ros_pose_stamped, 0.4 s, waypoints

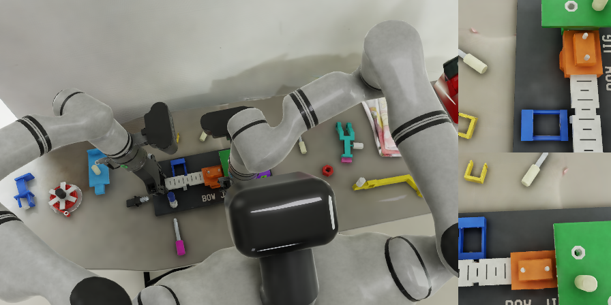R 273 -2 63, 18 1 -98, 2 -100 -1, 20. L 325 164 53, 0 -25 -97, -100 -2 0, 27. Camera -61 85 870, 47 -9 -88, -20 -98 0
right_pose: {position: {x: 0.2733, y: -0.0019, z: 0.0633}, orientation: {x: -0.996, y: -0.011, z: -0.090, w: 0.006}}
right_gripper: {position: 0.0198}
left_pose: {position: {x: 0.3248, y: 0.1643, z: 0.0526}, orientation: {x: 0.709, y: -0.695, z: 0.088, w: 0.087}}
left_gripper: {position: 0.0273}

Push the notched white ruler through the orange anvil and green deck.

right_gripper: {position: 0.0000}
left_pose: {position: {x: 0.3250, y: 0.1532, z: 0.0526}, orientation: {x: 0.708, y: -0.696, z: 0.088, w: 0.088}}
left_gripper: {position: 0.0000}
